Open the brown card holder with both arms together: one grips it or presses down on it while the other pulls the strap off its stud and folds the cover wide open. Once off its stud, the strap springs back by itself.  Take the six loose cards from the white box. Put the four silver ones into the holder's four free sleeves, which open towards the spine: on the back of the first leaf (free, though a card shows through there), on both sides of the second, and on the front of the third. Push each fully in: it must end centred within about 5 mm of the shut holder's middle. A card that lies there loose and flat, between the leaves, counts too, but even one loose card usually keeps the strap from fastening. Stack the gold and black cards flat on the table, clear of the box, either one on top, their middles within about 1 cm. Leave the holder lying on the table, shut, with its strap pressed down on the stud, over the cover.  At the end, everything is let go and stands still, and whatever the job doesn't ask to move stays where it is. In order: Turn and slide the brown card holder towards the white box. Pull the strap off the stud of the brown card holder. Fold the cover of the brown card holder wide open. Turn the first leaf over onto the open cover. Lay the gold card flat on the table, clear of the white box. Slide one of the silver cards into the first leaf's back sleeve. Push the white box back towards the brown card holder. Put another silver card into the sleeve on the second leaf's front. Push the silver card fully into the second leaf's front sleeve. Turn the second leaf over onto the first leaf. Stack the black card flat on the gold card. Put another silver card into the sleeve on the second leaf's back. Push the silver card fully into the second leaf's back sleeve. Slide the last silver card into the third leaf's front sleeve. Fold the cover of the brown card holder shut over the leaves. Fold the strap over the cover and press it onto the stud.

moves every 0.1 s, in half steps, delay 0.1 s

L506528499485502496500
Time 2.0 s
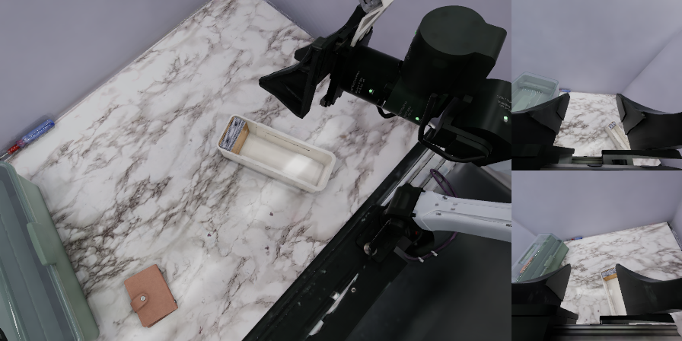C573 R510596321420515558559533574088 L429569245448481583580455540087

L511556495471506493500
L515578492458508489500
L520584489452510489500
L526584488450512489500
L527580485450512489500
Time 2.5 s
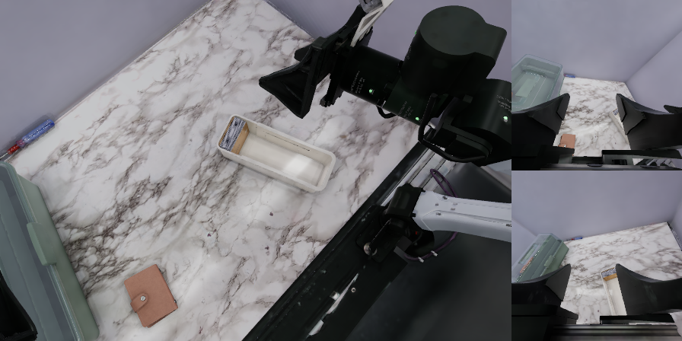C573 R510596321420515558559533574088 L431583245450504586578458547087

L526584488450512489500
L524590488448512488500
L526590488448514488500
L528586489448514488500
L530584487450514489500
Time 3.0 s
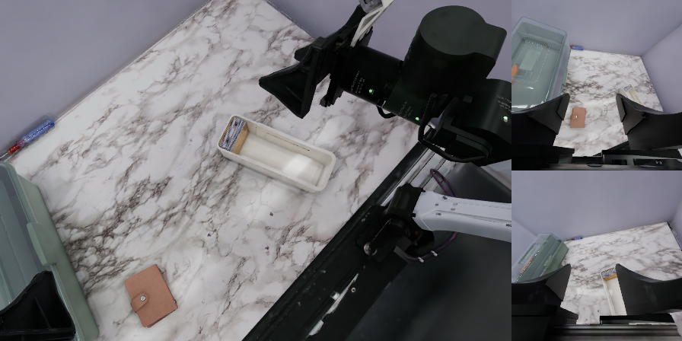C573 R510596321420515558559533574088 L433598242455532583576466555087

L529582485450514489500
L524582482450512489500
L522578482450512489500
L519578483451510491500
L518578481451510491500
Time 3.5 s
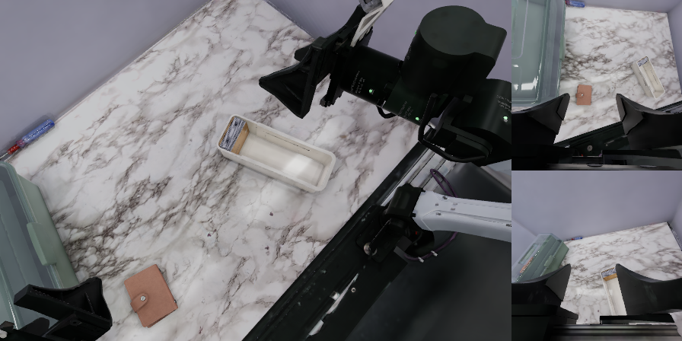C573 R510596321420515558559533574088 L439616241467561572579475557087

L518578479451510491500
L516576480451510491500
L516576480451510491500
L516578480451510493500
L516580480453510493500
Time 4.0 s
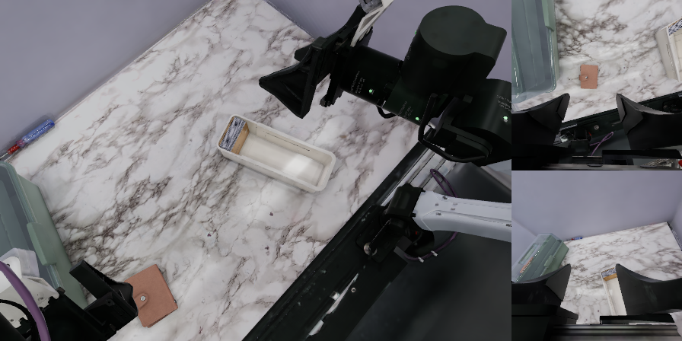C573 R510596321420515558559533574088 L443633238478583551581486557087

L516582480453510493500
L510560481464506494500
L511570479464506494500
L513578476461506493500
L513574476464506494500
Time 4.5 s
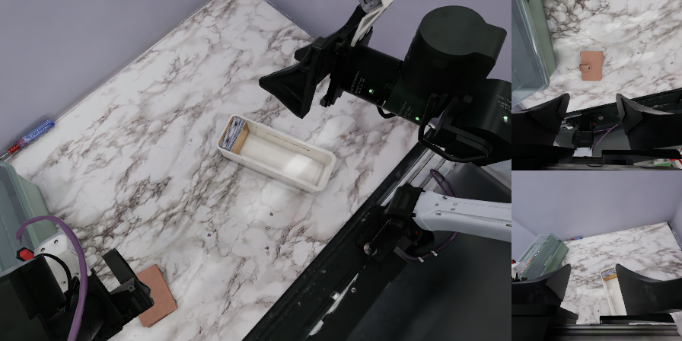C573 R510596321420515558559533574088 L445647237485594530583495555087

L510586481468506493500
L508588482474504496500
L504586485479504499500
L501564494486504501500
L497554503495504503500
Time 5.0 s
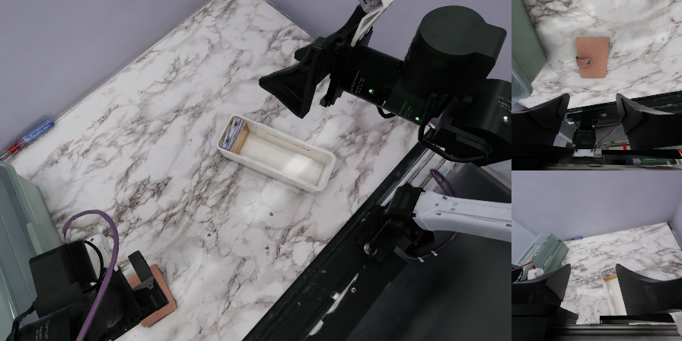C573 R510596321420515558559533574088 L448663233491599514584500554087

L495544505
L494544501
L496540501
L495534503
L494530501
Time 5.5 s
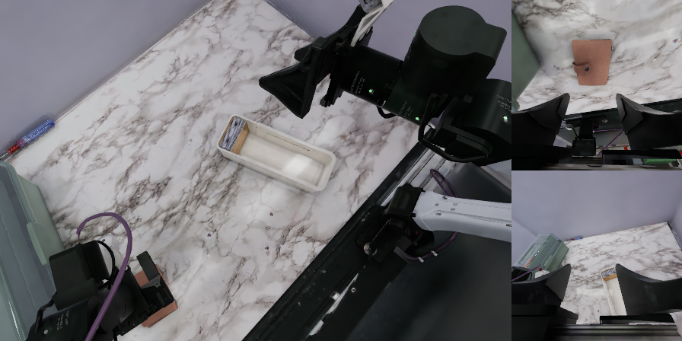C573 R510596321420515558559533574088 L448669233491599514584500554087

L496528501
L498528499
L497528497
L499526496
L499520496
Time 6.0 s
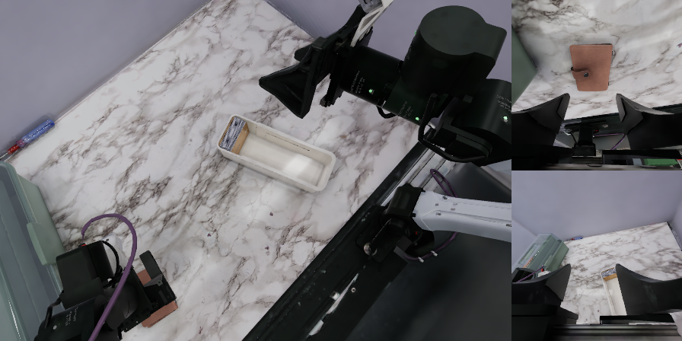C573 R510596321420515558559533574088 L447674234490598515584500554087

L499514496
L499510494
L501508494494502501500
L500508492494502501500
L500508492494502501500
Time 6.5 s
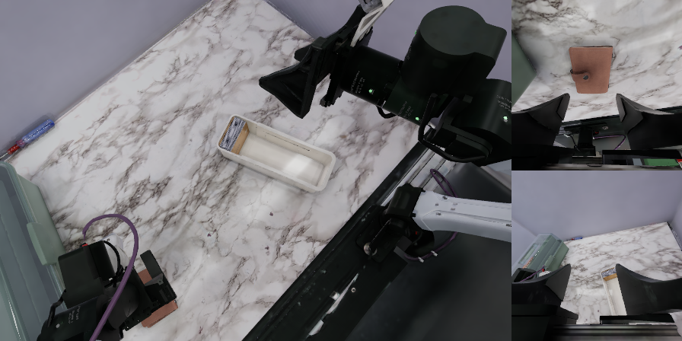C573 R510596321420515558559533574088 L447675235490598516584500554087

L500508492494502501500
L501506494
L501504494
L501502496
hold
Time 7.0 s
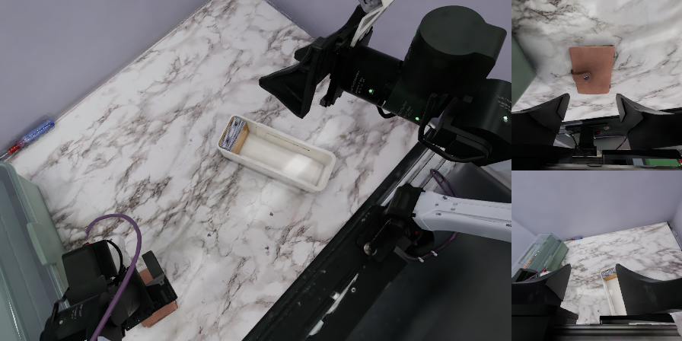C573 R510596321420515558559533574088 L447676234489598514585502553087

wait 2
L501514498500494498500
L501528498498490499500
L502530500500490498500
L498530507502492500500
L495526514505492503500
L496522515507494502500
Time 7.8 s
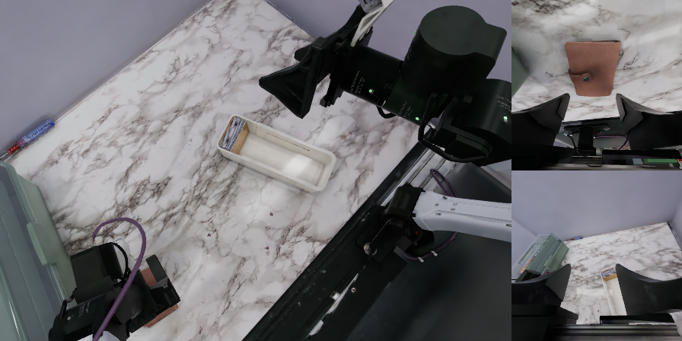C573 R510596321420515558559533574088 L448680232490599510584503554087

L495522514507494502500
L497514513506494501500
L495512514506494501500
L496514515506494501500
L497516513504494501500
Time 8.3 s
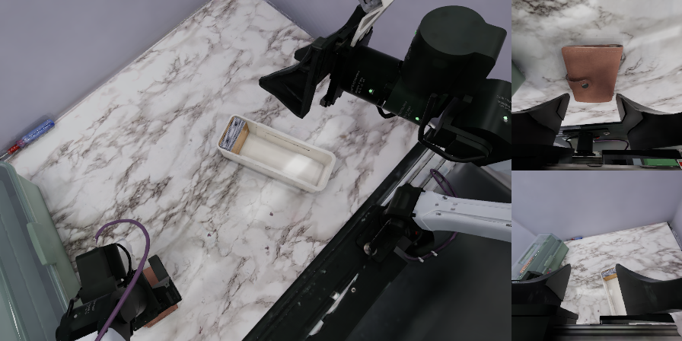C573 R510596321420515558559533574088 L448684232490599511584503554087

L497516511504494501500
L497512511504494501500
L497506511504496501500
L497502511504496501500
L497500511504496501500
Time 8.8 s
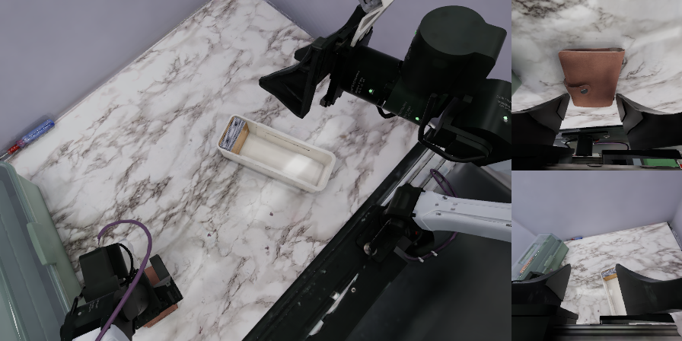C573 R510596321420515558559533574088 L448686232490599511584503554087

L498500511504496501500
L498500509504496501500
L498500509504496501500
L499500506
hold
hold
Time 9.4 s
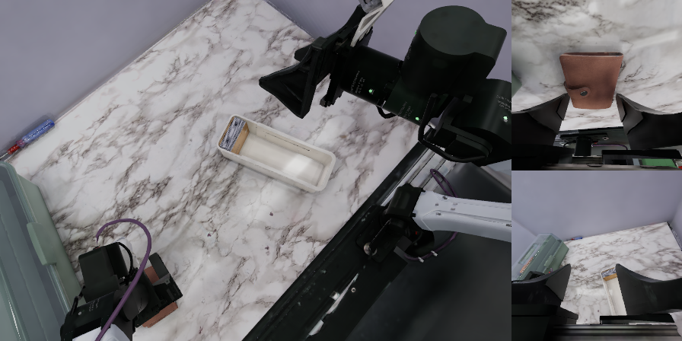C573 R510596321420515558559533574088 L447686234489599512583502556087

hold
hold
L500500498500500500494
L500500498500500500494
L500498500500500500488
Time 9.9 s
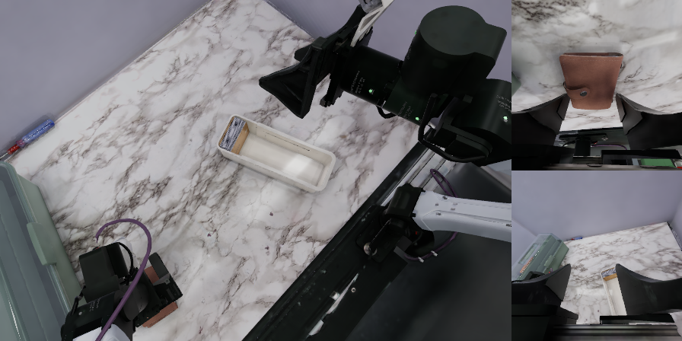C573 R510596321420515558559533574088 L447686234489599512583502556084

L498498500500500500488
L498498500500500500488
L498498500500500500488
L498498500500500500494
L498498500500500500494
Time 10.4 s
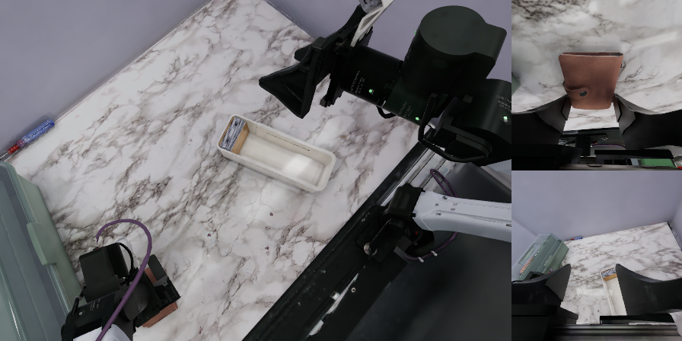C573 R510596321420515558559533574088 L447687233489599512583502556075

L498498500500500500494
L498498500500500500504
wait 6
L500490502
L500480502
L506454507500494500500
L510430516502486500500
L518432531504470501500
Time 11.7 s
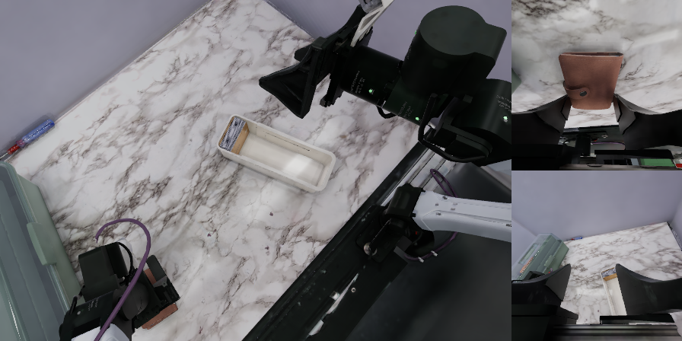C573 R510596321420515558559533574088 L448683234490599510582503557075

L530448538504458501500
L538468538502448501500
L540480538500442500500
L537490541500440500500
L533494543500438500500
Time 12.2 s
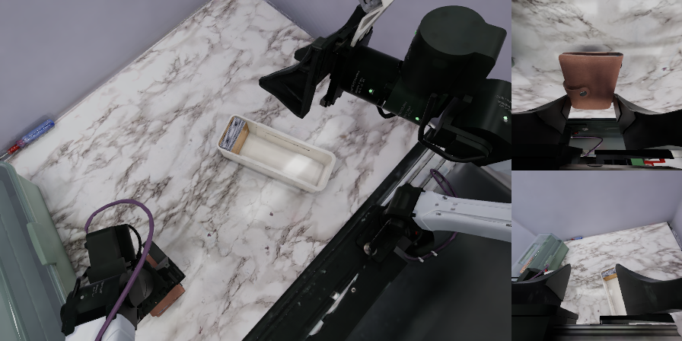C573 R510596321420515558559533574088 L453677241487599510568502573075

L533496543500436500500
L534494545500436500500
L534494545500436500500
L533494543500436500500
L533496541499436502500
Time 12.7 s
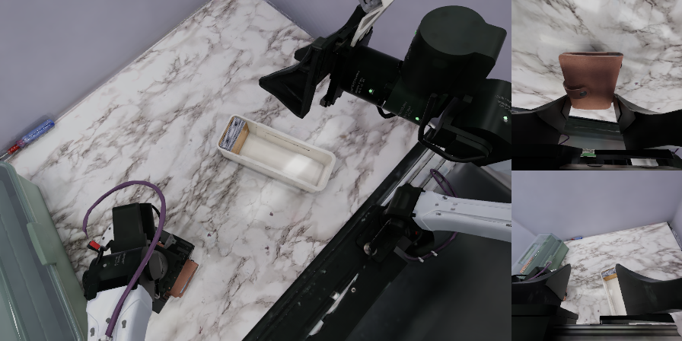C573 R510596321420515558559533574088 L461677251485599504538502593075

L533496541499436502500
L533496541499436502500
L533496541499436502500
L532496540499436502500
L532498538499438502500
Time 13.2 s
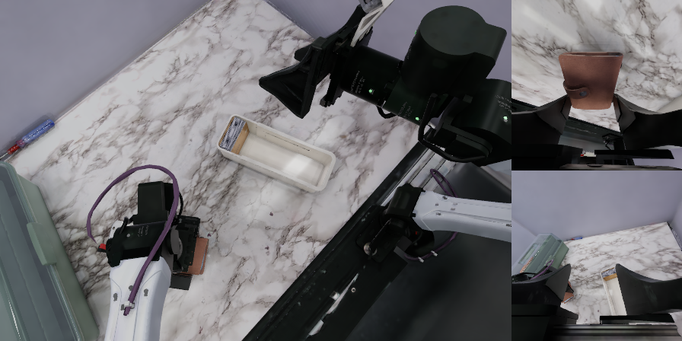C573 R510596321420515558559533574088 L467677260484599500508501600075

L534502537497438503500
L531504536497438503500
L525518527497448503500
L515526513497460503500
L507530502497472503500
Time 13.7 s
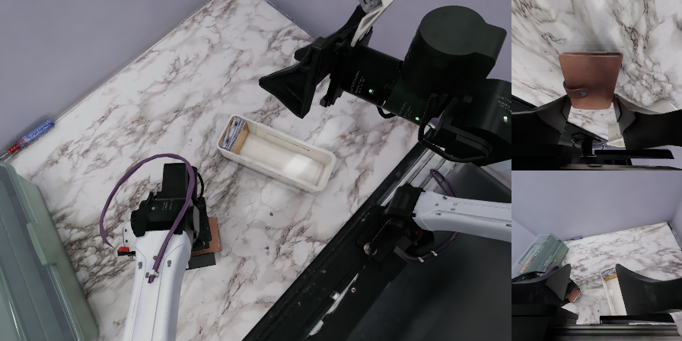C573 R510596321420515558559533574088 L473679268485599495477501597075

L502528501497480503500
L504528501497486503500
L504528501499488502500
L504528499499492502500
L503526495
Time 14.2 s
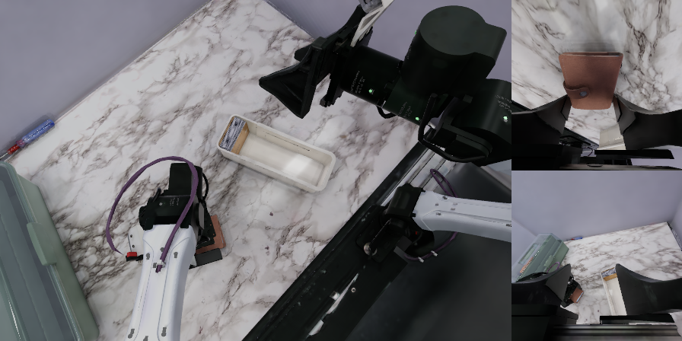C573 R510596321420515558559533574088 L474683270486599494466501594075

L502526491
L502526489
L502524491
L502520491
L502518489
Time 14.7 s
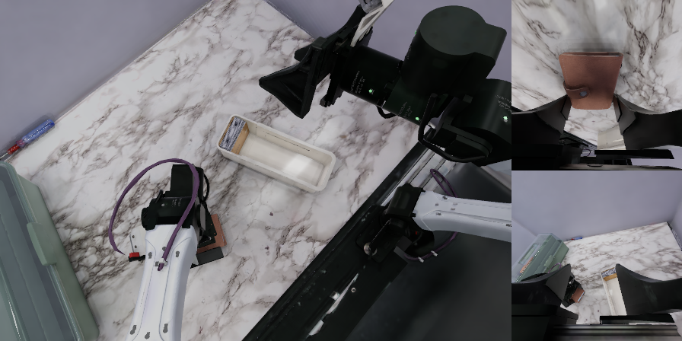C573 R510596321420515558559533574088 L474685271486599494465500594075

L503516487
L503514487494498501500
L503514487494500501500
L503514487494500501500
L501512487
L500510490
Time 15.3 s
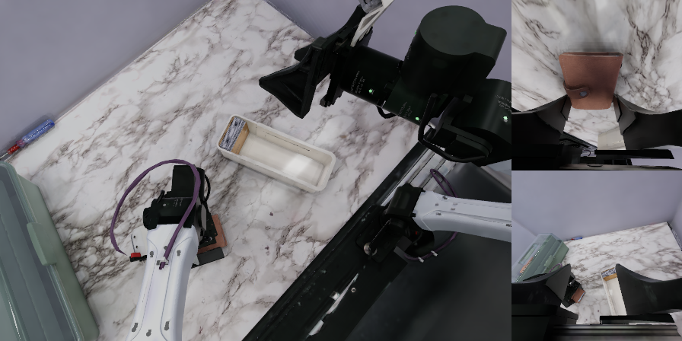C573 R510596321420515558559533574088 L474686270486599493465501594075

L499504496
hold
hold
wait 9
R484520494496488493460 L498500499498500500514
R470540485493476487460 L498500499498500500513
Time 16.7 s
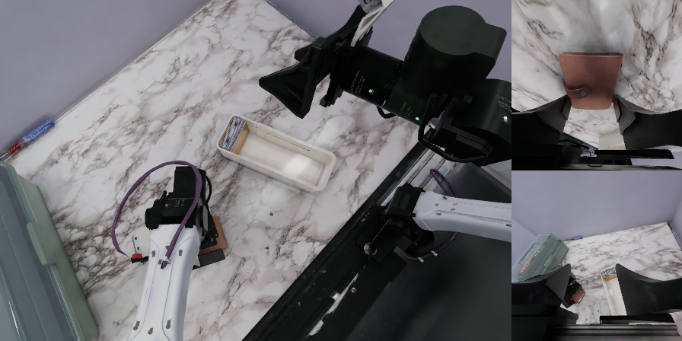C573 R510596321420516558559533574083 L474687269485599493465502594075

R456558478491466480460 L500486498500500500511
R453568474490460476460 L502468500
R452574471490456474460 L502444501
R455570468490454476469 L503424505
R455562466490454478491 L503424503509514504460
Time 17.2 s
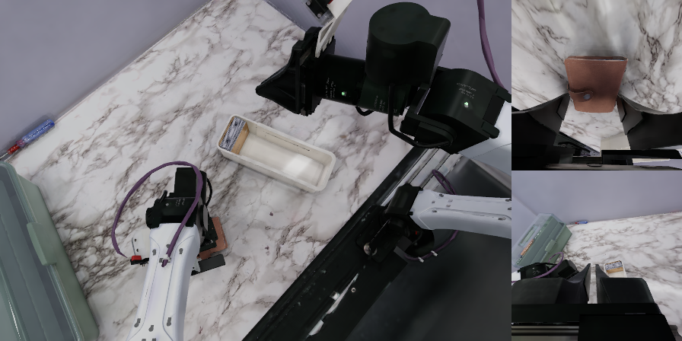C573 R501608319413530541549532581005 L473687267484598489465505594087

R454558464490454478500 L505432495513528511460
R454554464491454480500 L506444484516542515460
R455546466493454481500 L507450480517550519487
R456544463494452483500 L505454486521554520492
R456544463494452483500 L501458496523556519500
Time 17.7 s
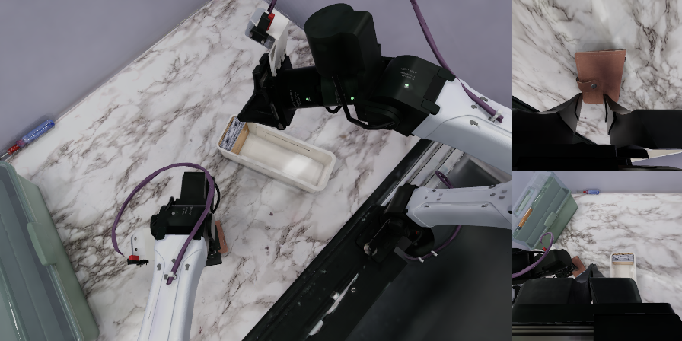C573 R491624314413548513532533589000 L475681262474596493483502599037

R456546463491452482500 L500462500525556519500
R456546461491452482500 L501460504526558521500
R455546457489450482500 L500460508526558521500
R458548455489448482500 L501460512526558521500
R460550454489448482500 L498462517526558521500
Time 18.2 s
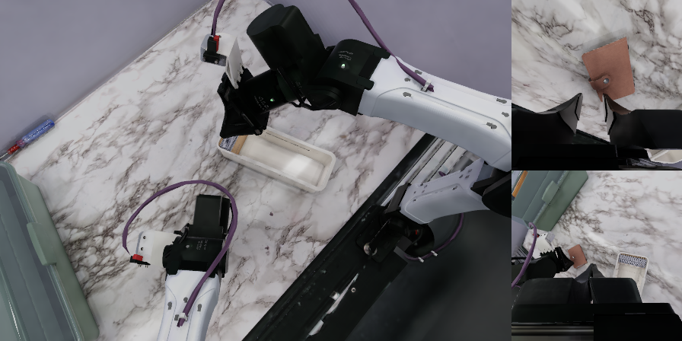C573 R482635311419558491516536592000 L475680256465594506512499599037

R462550454489448480500 L496464517526558521500
R464550451487450480500 L495464522528558522500
R465552451487450480500 L496462528528558522500
R469554448485450479500 L496462534528558522500
R471554447484450477500 L497462538528558522500
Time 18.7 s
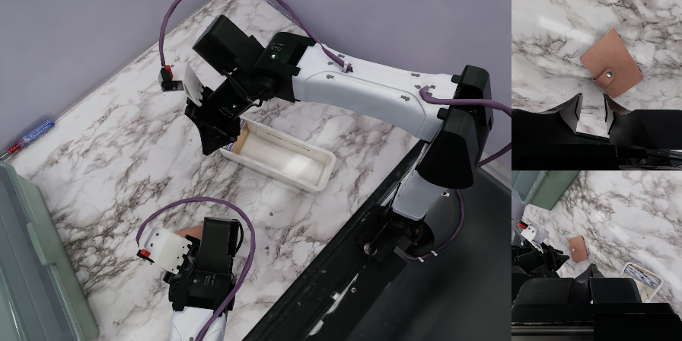C573 R473647306433567468498541591000 L475680253460589523543497590037

R472556445484450477500 L497462538528560522500
R478558442484450475500 L497462538528560522500
R485562438483450473500 L497460540530560522500
R490562434483452471500 L500458543530560522500
R506564424487458470500 L502458543529556520500
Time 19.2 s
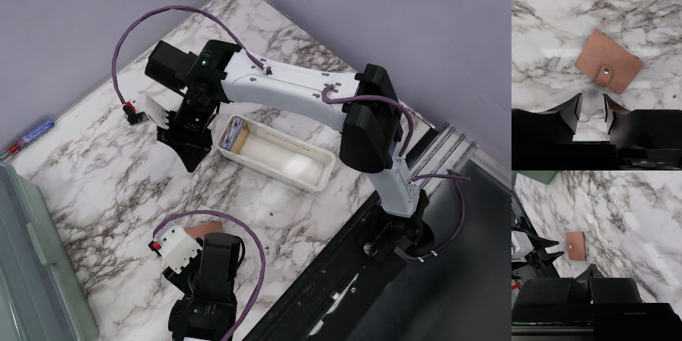C573 R462661300454573450480547586000 L473680251460583540570499572037

R521562415491464471500 L505456544529554518500
R532548418492472475500 L506456544528548514500
R530540421499478478500 L508456543528546512500
R528544429503482479500 L510456543527546508500
R530550435507486478500 L512458542527544508500
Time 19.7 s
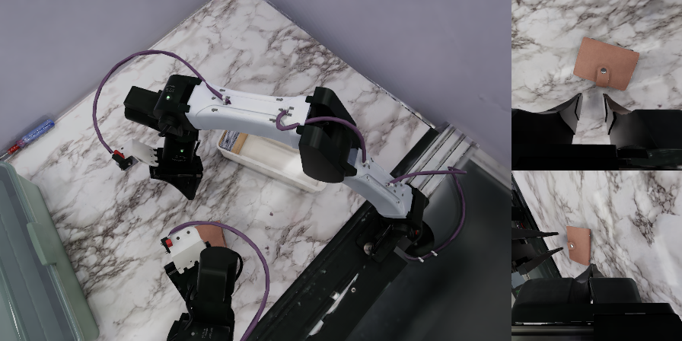C573 R462672287473576441471552580000 L472680252463577553586506551037

R529546450505490480500 L514458542526534504500
R527538457506492482500 L514458540525524500500
R524528461506494482500 L512458540524516496500
R522522464506496482500 L511458538523514494500
R524520461504496483500 L513460536521512493500
